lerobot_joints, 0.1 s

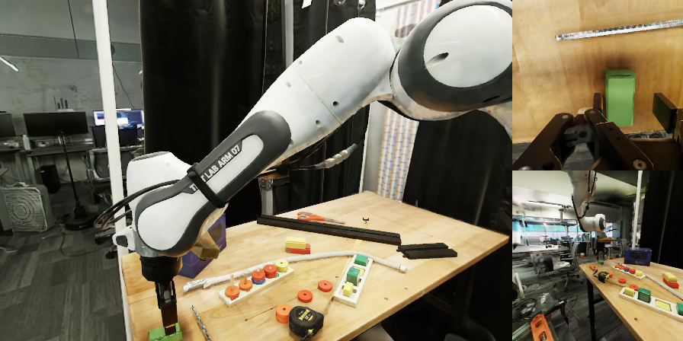R joints 11 32 16 -100 -10 131 -39, 602 283 50, 0 -1 -100, -94 34 0, 50. Camera 134 472 482, 70 -67 -25, -70 -72 -2
{"j1.pos": 10.7, "j2.pos": 32.3, "j3.pos": 16.2, "j4.pos": -100.0, "j5.pos": -10.4, "j6.pos": 131.2, "j7.pos": -38.8, "grip.pos": 60}

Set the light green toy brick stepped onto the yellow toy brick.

{"j1.pos": 11.0, "j2.pos": 33.3, "j3.pos": 16.0, "j4.pos": -98.9, "j5.pos": -10.8, "j6.pos": 131.5, "j7.pos": -38.7, "grip.pos": 59}
